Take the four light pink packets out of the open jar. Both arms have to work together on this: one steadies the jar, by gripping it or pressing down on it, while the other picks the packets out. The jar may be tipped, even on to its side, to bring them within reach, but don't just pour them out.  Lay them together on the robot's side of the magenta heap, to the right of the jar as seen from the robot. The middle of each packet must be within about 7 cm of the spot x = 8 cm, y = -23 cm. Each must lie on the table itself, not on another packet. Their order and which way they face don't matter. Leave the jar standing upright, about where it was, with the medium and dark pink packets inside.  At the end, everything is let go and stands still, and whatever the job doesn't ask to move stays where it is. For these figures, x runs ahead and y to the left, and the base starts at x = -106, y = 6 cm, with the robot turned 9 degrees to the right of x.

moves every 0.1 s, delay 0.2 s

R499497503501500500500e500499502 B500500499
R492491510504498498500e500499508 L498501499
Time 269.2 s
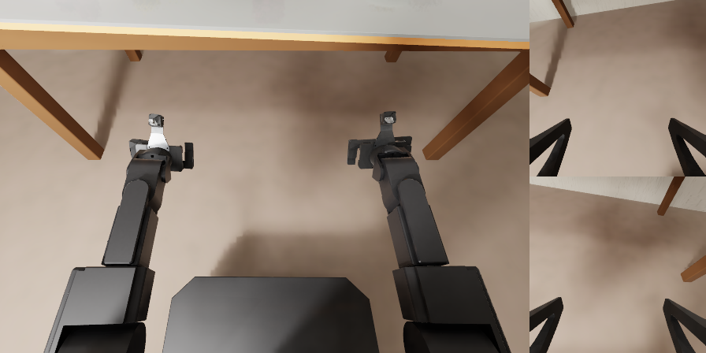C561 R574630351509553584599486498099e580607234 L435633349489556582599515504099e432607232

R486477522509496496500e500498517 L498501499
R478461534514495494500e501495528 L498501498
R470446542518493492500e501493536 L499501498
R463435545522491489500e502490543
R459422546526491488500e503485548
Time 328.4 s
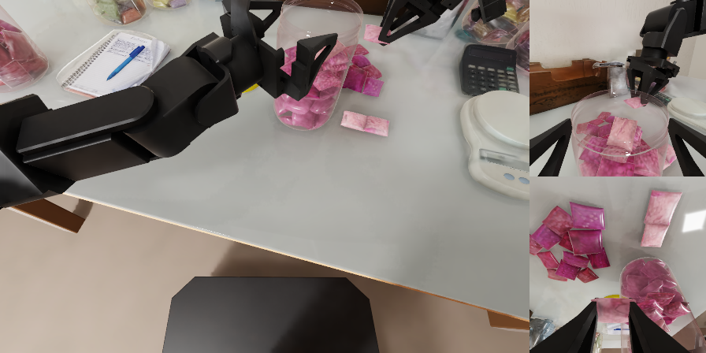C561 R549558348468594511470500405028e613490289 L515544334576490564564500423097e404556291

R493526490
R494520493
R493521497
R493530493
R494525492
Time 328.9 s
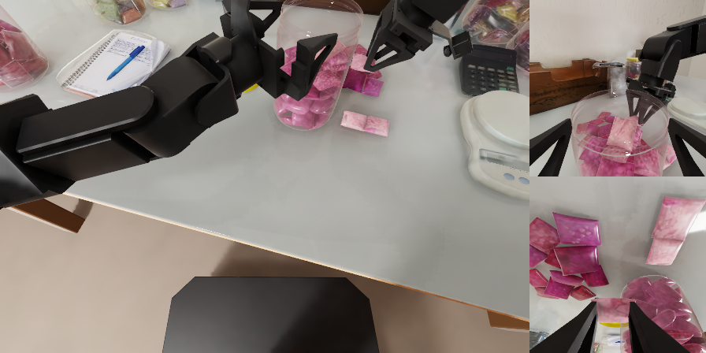C561 R548572348468594511469501405028e613497291 L515544334576490564564500423097e404556291

R493517494
R494513496
R496514495
R498512496
R498509497
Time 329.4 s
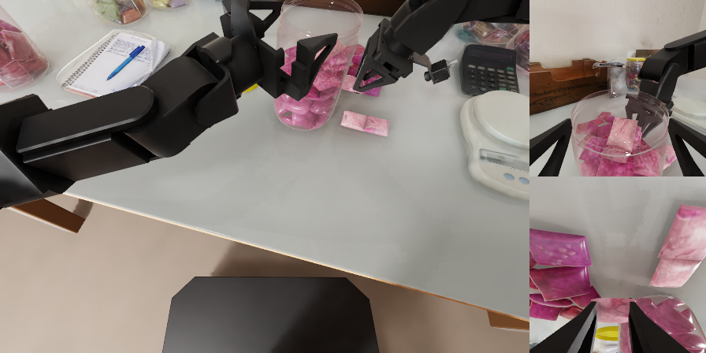C561 R547582347467594511469500405028e612503294 L515544334576490564564500423097e404556291

R497508498
R497508498e501509501
R498508498e501510501
R498507499
R500500503
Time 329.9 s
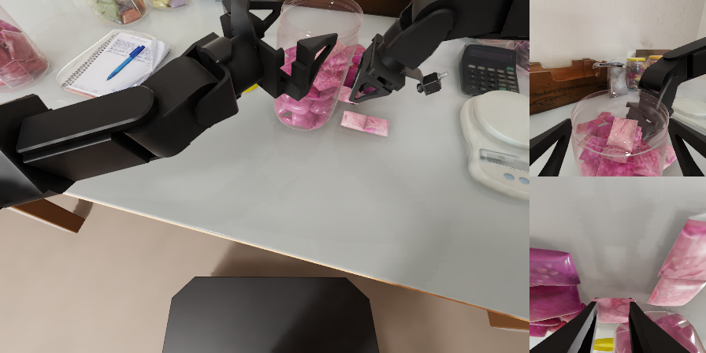C561 R546588345467594509471499404028e612506295 L515544334576490564564500423097e404556291

R500498503501500500520
R500498502501500500520
R499498502501500500513
R499498502
R499498502
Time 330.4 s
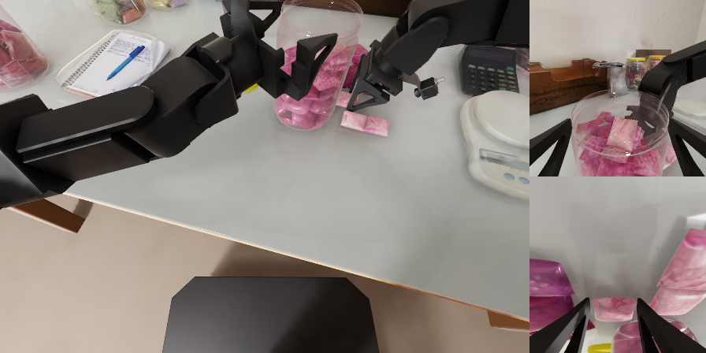C561 R546589345468594509471499404046e612508295 L515544334576490564564500423097e404556291

R499498502
R499498501
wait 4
R500479500
R500459500
R498439502502498500500
R497432501503496499500
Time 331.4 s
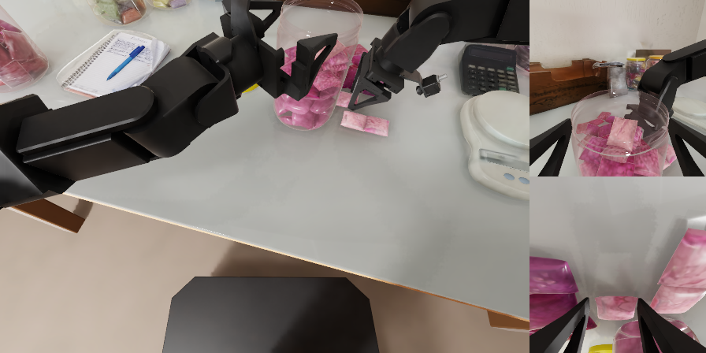C561 R547587345469595509470499405047e612506294 L515544334576490564564500423097e404556291

R498436497502495498500
R499439497501495497500
R496438497501496497500
R495437500502497497500
R488450500502492494494
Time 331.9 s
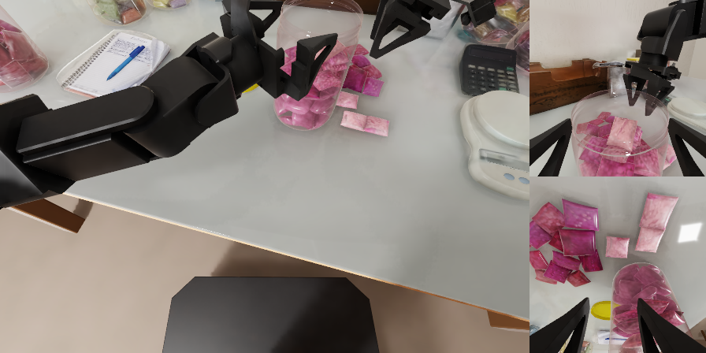C561 R546557345474596507476501403047e611491290 L515544334576490564564500423097e404556291

R486464501503490491494
R485479499501489489500
R487485497501487488500e467472505
R486488498501487488500e464471505
R487491498502488486500
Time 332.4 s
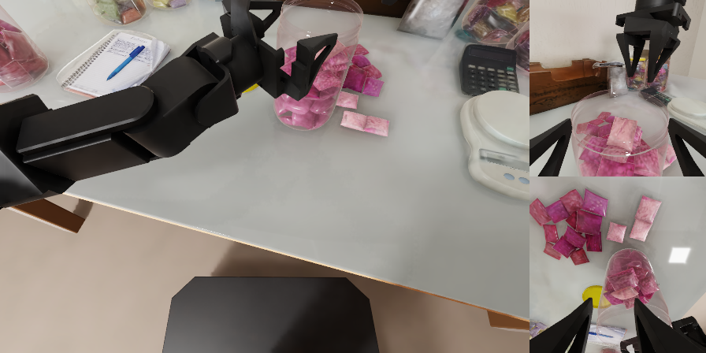C561 R541540343487599505494505400040e602479291 L515544334576490564564500423097e404556291

R485496498501488487500
R485498497501488486500
R484497498501488486500e458479503
R483495496501487486500e456477500
R487496498502488486500
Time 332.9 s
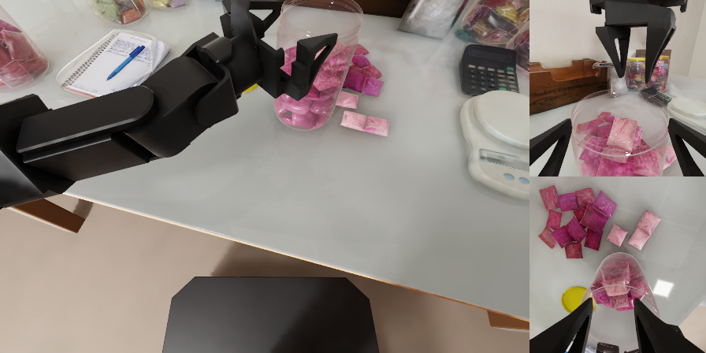C561 R532538341509599506520504402040e585471295 L515544334576490564564500423097e404556291

R487500498502489488500
R491514499501495493500e476498504
R493523500500499497500e484504506
R499524499
R501517497
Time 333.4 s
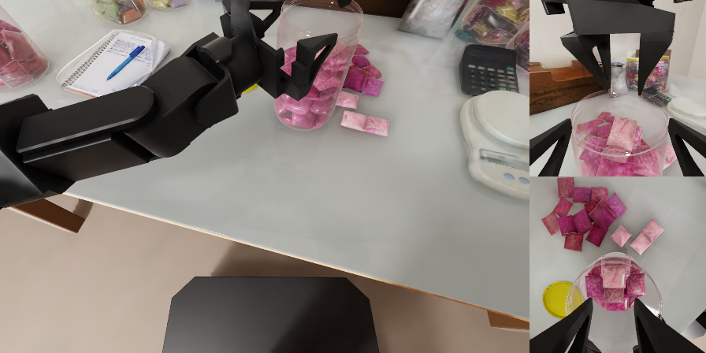C561 R524540340524596511537501407040e569466297 L515544334576490564564500423097e404556291

R503515497
R504514497
R504516496
R504515495
R504511496
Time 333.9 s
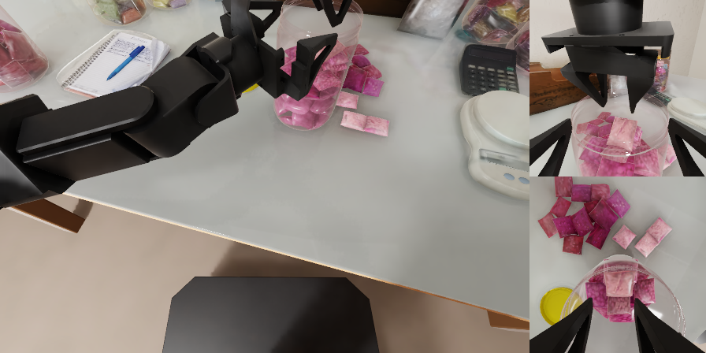C561 R524547342525596512536502407040e568469299 L515544334576490564564500423097e404556291

R505510496
R505510495
R504511495
R504509495
R504506495
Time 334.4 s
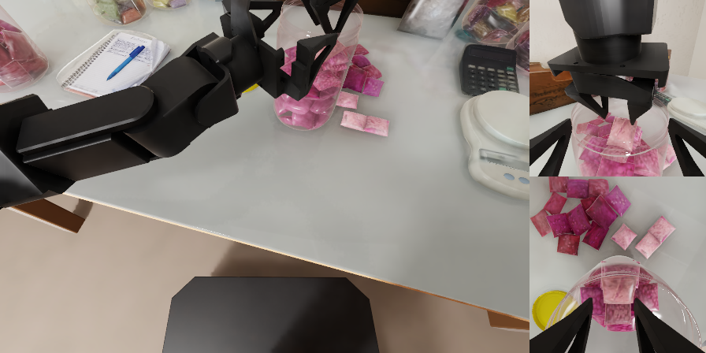C561 R524552342526596512536501407040e568472301 L515544334576490564564500423097e404556291

R504504496
R504503496
R504503496
R504503496
R504503496
R504501497
R503500499
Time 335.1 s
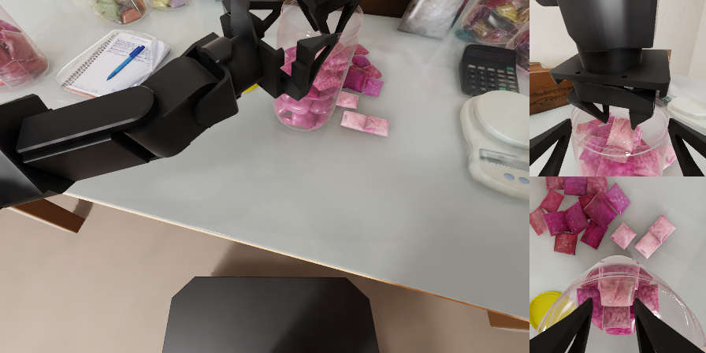C561 R524553341526596511537501407040e568473301 L515544334576490564564500423097e404556291

hold
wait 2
R501503500
R502506500
R503508501
R502508500
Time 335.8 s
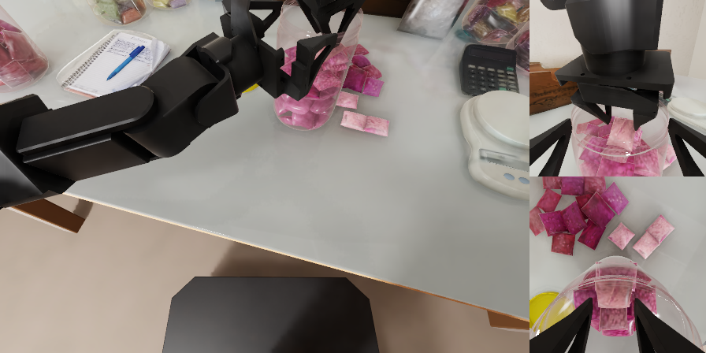C561 R525554341526596511537500407040e569473302 L515544334576490564564500423097e404556291

R502507501
R502508500
R501505500e505508503
R501502500e505506502
R500502500
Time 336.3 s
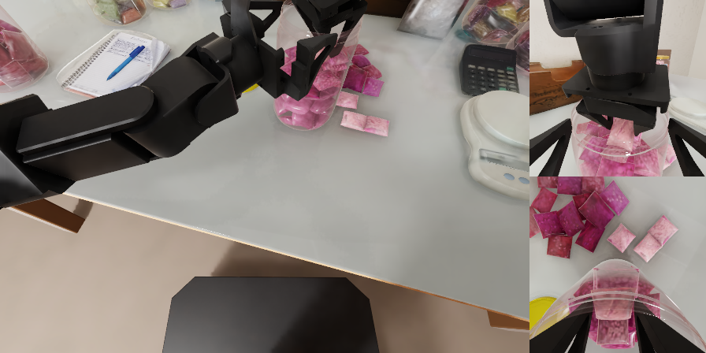C561 R526558341526596511537500407040e570476303 L515544334576490564564500423097e404556291

hold
hold
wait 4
R500501500500500500483
R500501500500500500483
R500499501501500500491
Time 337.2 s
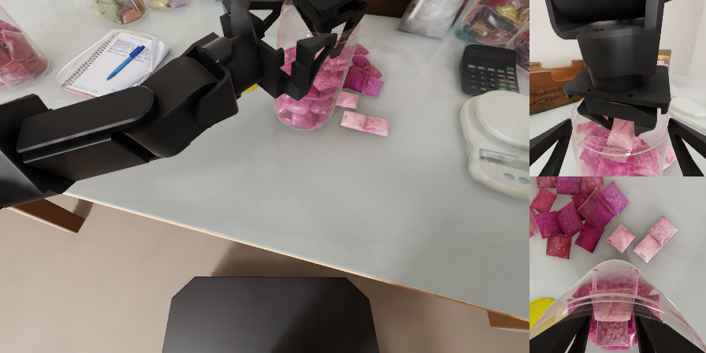C561 R526558341526596510537500407037e571477303 L515544334576490564564500423097e404556291

R500498501501500500492
R500498500500500500492
R500499500500500500492
R497489499
R495479498
R492464498
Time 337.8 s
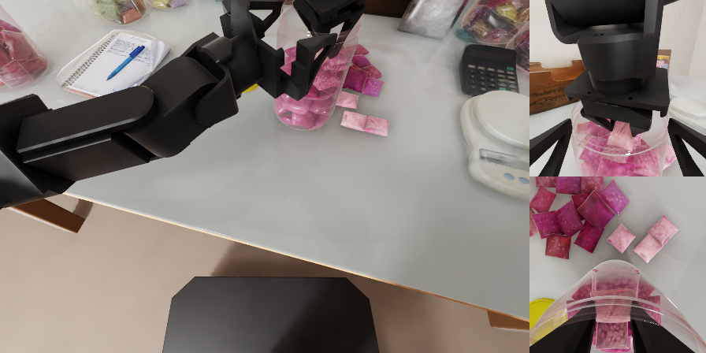C561 R526559341526596510537500407032e571476303 L515544334576490564564500423097e404556291

R490453500
R492448502503499499490
R492448504503500499490
R495466506503501500490e485476484
R498484507503501500490e489486491
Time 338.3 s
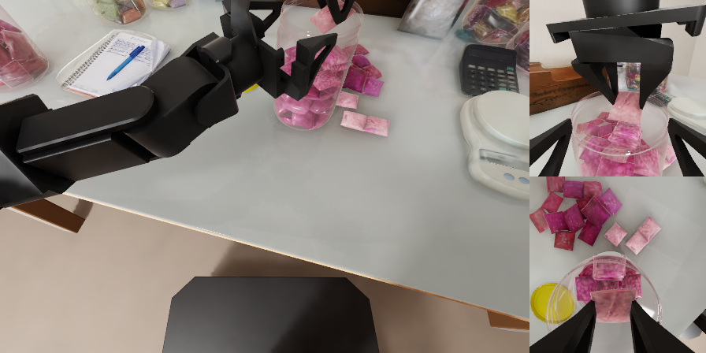C561 R524542338526596508538498407032e569468298 L515544334576490564564500423097e404556291

R499496504
R498498503
R497497503
R497497503
R498497502
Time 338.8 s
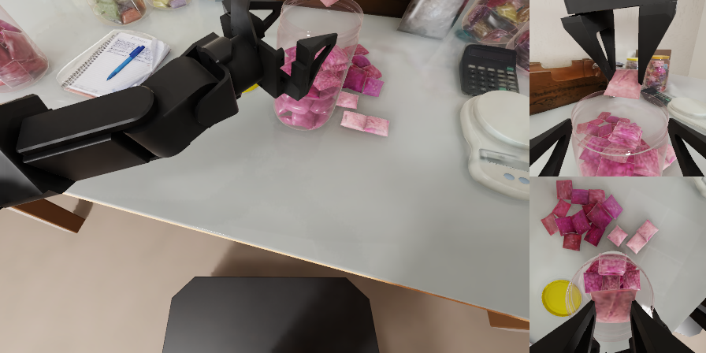C561 R524536339526596509537499407032e567463294 L515544334576490564564500423097e404556291

R499498501
hold
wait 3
R513499501500507504490
R527499501500513509490
R540499500499516511490
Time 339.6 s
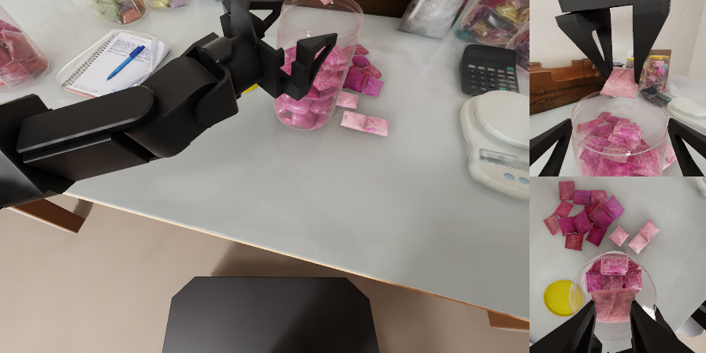C561 R523536339525596510536500407032e567463294 L515544334576490564564500423097e404556291

R545501498498517511490
R538504496498516510490
R533505493498515510490e550514490
R532509493498515510490e551520490
R527514493497514513490
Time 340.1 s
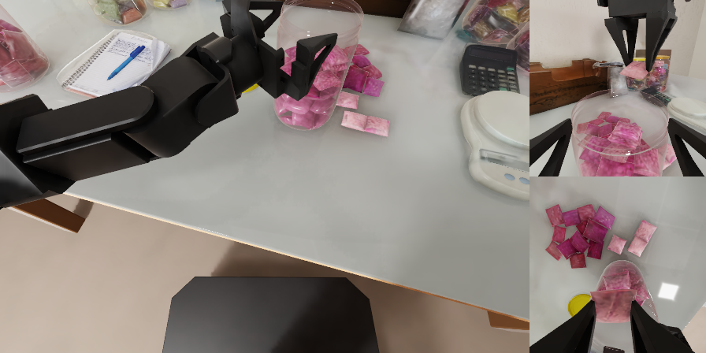C561 R539535342511599507507506400032e585464290 L515544334576490564564500423097e404556291

R524526492497512511490
R522532493497510508490
R517527492497505504490e530529499
R510530492497503503490e525532503
R503535493498502506490
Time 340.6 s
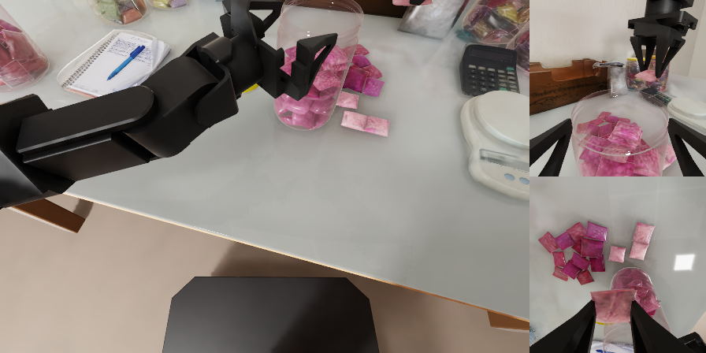C561 R553542342496600505482504402032e603472286 L515544334576490564564500423097e404556291

R507540492498502503490
R506528492
R504528491498500502490e514525502
R503534494499501502490e514530503
R503545490497503504490
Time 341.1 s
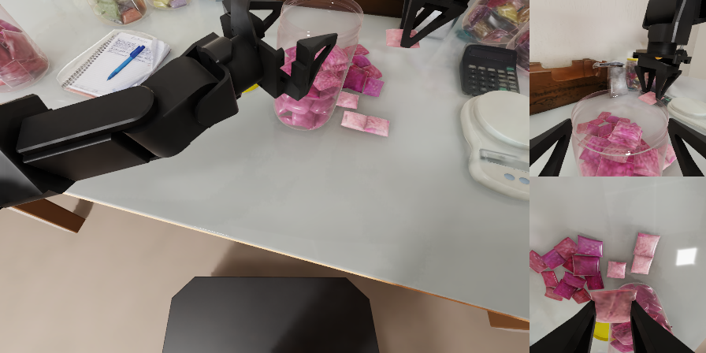C561 R556556343492600505477503403032e610483288 L515544334576490564564500423097e404556291

R503531491497501502490
R502527491498501502490
R503531495499502502490
R505538491497502502490e510529502
R505532491497502501490e510526500
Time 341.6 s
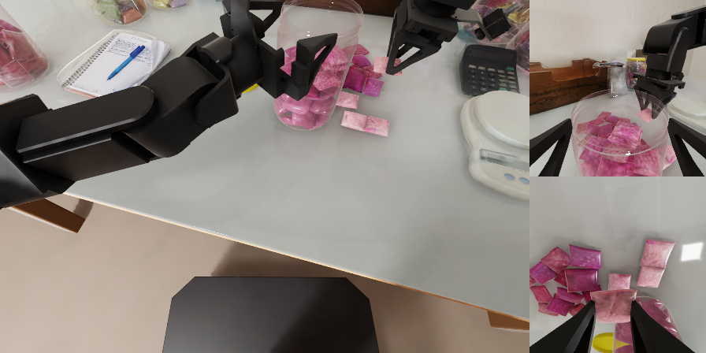C561 R556569343488599506473503404032e613493290 L515544334576490564564500423097e404556291

R503523494499502502490
R502516498
R500514497
R501516495
R501513495
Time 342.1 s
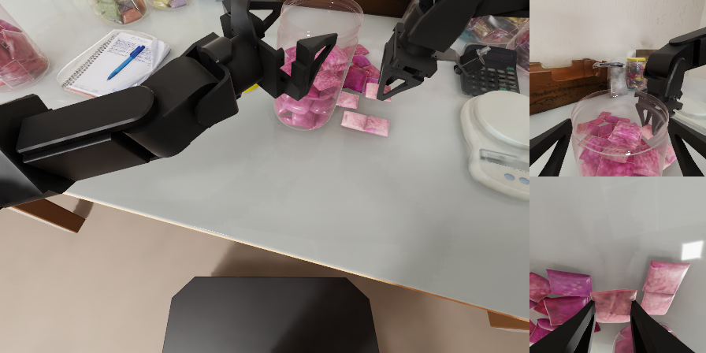C561 R557582342488599505471501404032e614501291 L515544334576490564564500423097e404556291

R501511496
R501511496
R502511497
R502512497
R503509498
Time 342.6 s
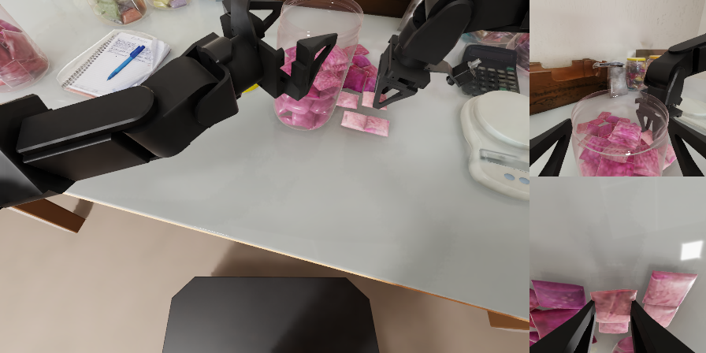C561 R557586341487599505472501404032e614504292 L515544334576490564564500423097e404556291

R503506498499501501517e505508498
R503503499499501501517e505507497
R502503499500501501513
R502502499
R502502498
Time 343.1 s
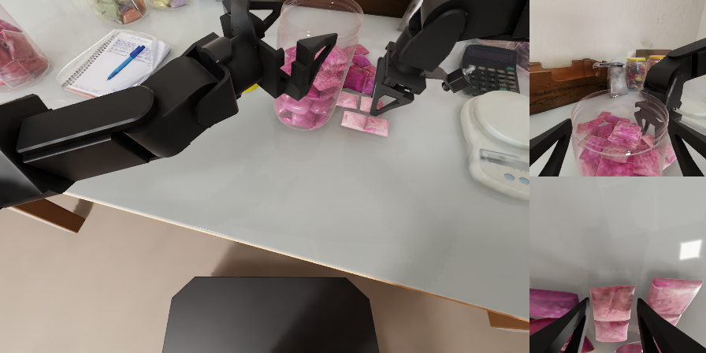C561 R557588341486599504472500404047e614506292 L515544334576490564564500423097e404556291

R502502497
R502501498
hold
hold
hold
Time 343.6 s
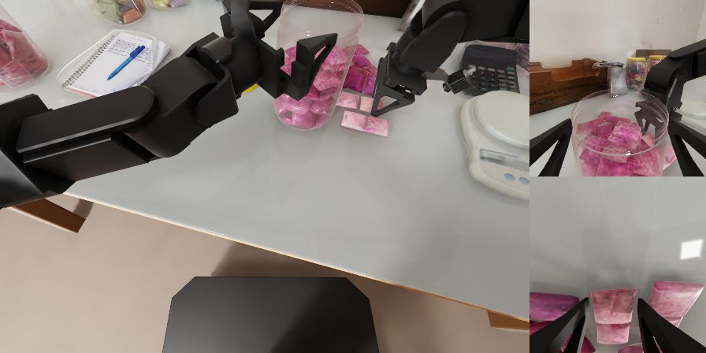C561 R558589341486599504471500404047e615506292 L515544334576490564564500423097e404556291

hold
R500486500 L499500500500500500514
R500472500
R500461500 L491499492
R500456501 L483499485
R499473499 L484500487
R500477498 L483503487
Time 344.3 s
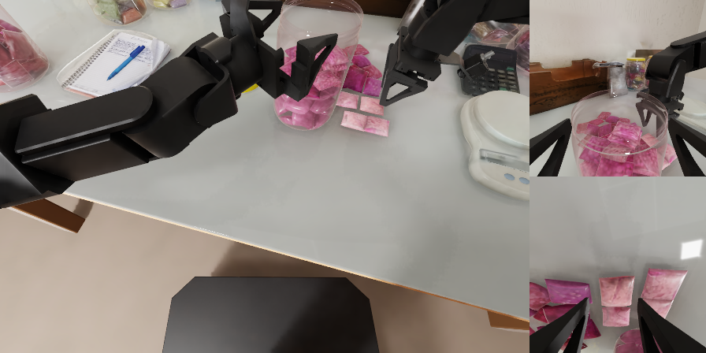C561 R560580341488599504470500405047e616503290 L514544333576490564564501423098e403556290

R500477496 L485501486
R501473498 L482501485
R499481500 L488500491
R498486499 L491500493
R499487497 L492500493
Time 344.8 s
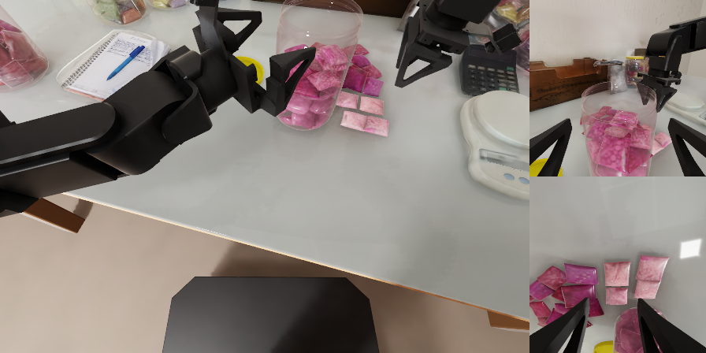C561 R561570341487599505470501405047e618498286 L507544327576490564564501423098e396554284

R499484498 L489501493
R499485498 L491500493
R498487498e498487498 L492500494
R498487498e497487498 L492501494
R499487498 L492501494
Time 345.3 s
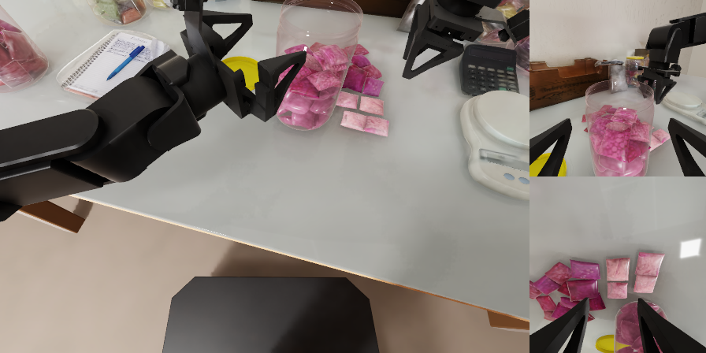C561 R562566341487599505470501405047e619495285 L504544325576490564564501423098e393554282

R498492497 L492501494
R498495497 L495500495
R498496498 L496501497
R498497498 L497501498
R498497498 L497501498
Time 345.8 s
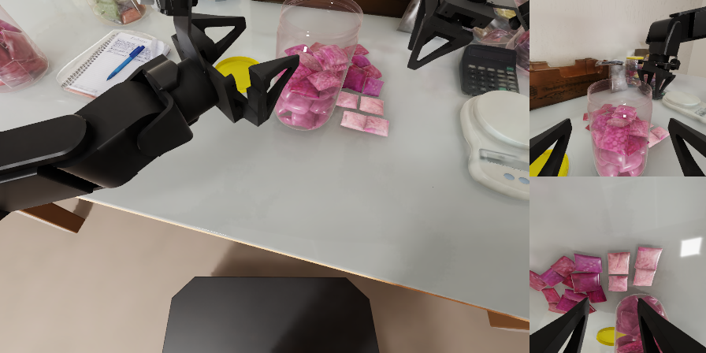C561 R562562341486599506470501405047e619493284 L502544324576490564564501423098e391553280

R498497498 L497501498
R498497498 L497501498
R498498498 L498501499
R498499498
R498499499
hold
